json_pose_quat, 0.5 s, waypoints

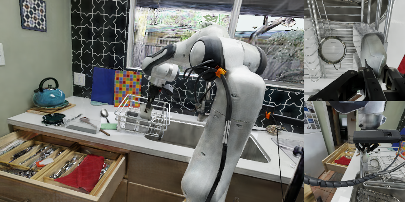R 491 -276 164, 24 9 -97, -56 82 -6, 17. Camera -118 477 500, 59 -76 -28, -77 -63 10
{"arm": {"position": [0.491, -0.276, 0.164], "rotation": [0.127, -0.297, 0.946, 0.008], "gripper": 0.017}}

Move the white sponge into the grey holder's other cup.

{"arm": {"position": [0.508, -0.262, 0.231], "rotation": [0.122, -0.279, 0.953, 0.004], "gripper": 0.000}}
